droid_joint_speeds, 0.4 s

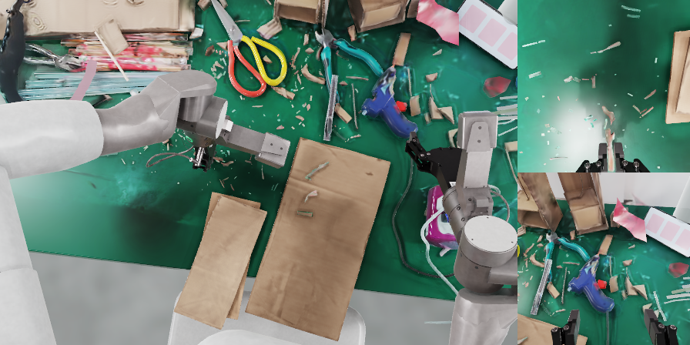R joints -8 13 1 -126 6 61 8, 462 -224 176, 79 14 -59, 17 -99 -1, 70. L joints -89 29 125 -85 -34 38 -43, 423 157 22, 0 0 -100, -99 12 0, 7. Camera 110 18 1125, 26 4 -97, 15 -99 0

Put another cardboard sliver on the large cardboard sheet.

[0.00, 0.00, 0.00, 0.00, 0.00, 0.00, 0.00, 0.00, 0.10, -0.12, -0.22, -0.21, -0.12, 0.44, 0.15, 1.00]
